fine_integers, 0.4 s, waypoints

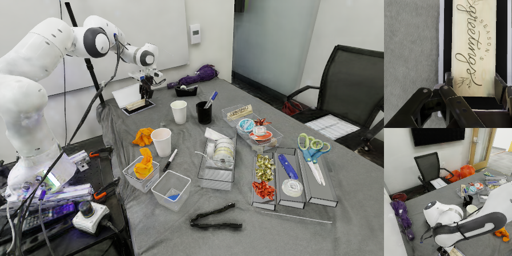R 467 488 33, -35 -11 -93, -24 97 -2, 52. Camera 256 -729 628, 33 75 -57, 90 -44 -7
46736,48790,3339,3264,-27523,923,5172

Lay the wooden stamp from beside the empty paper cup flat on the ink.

47615,49687,2487,3373,-27700,641,6572
